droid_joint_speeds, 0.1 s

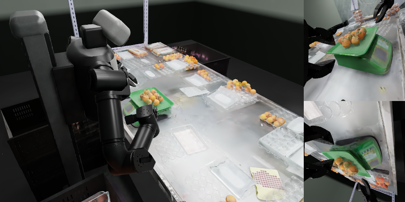R joints 10 -45 29 -133 78 -20 32, 315 2 152, 48 70 -54, -1 61 79, 44. L joints 14 46 35 -93 -96 -82 19, 362 365 154, 48 -68 -55, -3 61 -79, 44. Camera -179 -940 919, 39 75 -54, 89 -46 0

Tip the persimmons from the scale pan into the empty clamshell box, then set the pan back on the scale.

[-0.02, 0.03, 0.03, 0.03, 0.01, -0.01, -0.01, 0.56, 0.19, 0.19, -0.10, 0.01, 0.19, 0.21, -0.03, 0.56]
